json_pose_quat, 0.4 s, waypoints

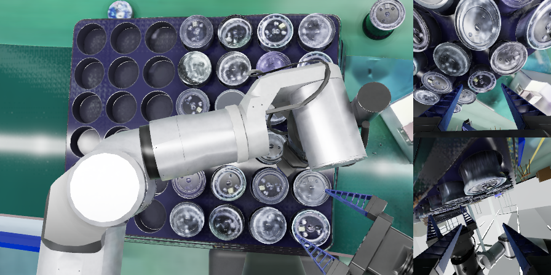R 208 -84 212, 46 83 -32, -79 55 29, 96. L 332 -89 157, -5 -4 -100, 66 -75 0, 92. Camera 299 -1 901, 7 16 -98, 0 -99 -16
{"right": {"position": [0.208, -0.084, 0.212], "rotation": [0.451, -0.299, 0.755, 0.370], "gripper": 0.096}, "left": {"position": [0.332, -0.089, 0.157], "rotation": [0.011, 0.935, 0.354, -0.031], "gripper": 0.092}}

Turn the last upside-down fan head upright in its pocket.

{"right": {"position": [0.208, -0.085, 0.212], "rotation": [0.451, -0.298, 0.755, 0.371]}, "left": {"position": [0.405, 0.050, 0.181], "rotation": [-0.001, 0.936, 0.351, -0.002]}}
